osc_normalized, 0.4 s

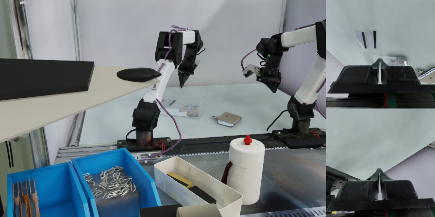R 240 -301 124, 38 -4 -92, 87 -33 37, 0. L 432 78 112, 34 10 -93, -44 -86 -25, 1. Camera -1033 393 534, 93 -14 -35, -15 -99 0

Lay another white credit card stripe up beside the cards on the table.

[0.000, 0.000, 0.000, 0.000, 0.000, 0.000, 1.00, 0.037, -0.011, -0.088, 0.151, -0.082, -0.020, 1.00]
